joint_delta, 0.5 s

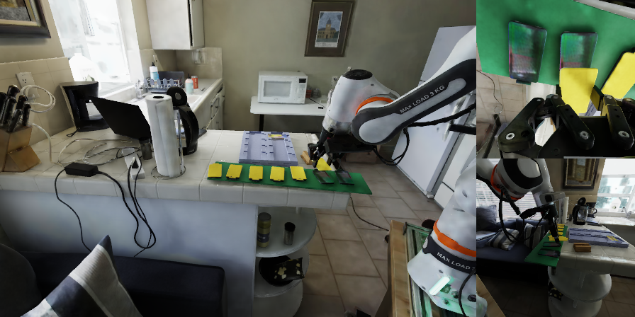R joints -18 -27 8 -161 -16 146 53, 398 -104 56, 20 -24 -95, 78 63 0, 48. Camera 225 698 460, 50 -74 -45, -83 -56 1

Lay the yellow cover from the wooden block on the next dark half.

R524462518459518492529460
